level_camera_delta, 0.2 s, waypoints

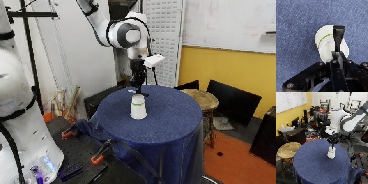R -9 330 670, -1 100 -1, -52 -2 -85, 9. Camera 475, -2 45 89, 100 3 0

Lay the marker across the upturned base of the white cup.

R502517501501500498491
